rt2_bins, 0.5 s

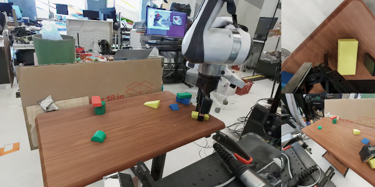R 511 -205 11, 0 0 -100, -76 65 0, 60. Camera 121 301 339, 78 -47 -40, -49 -87 8

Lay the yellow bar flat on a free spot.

0 128 128 128 128 128 127 235
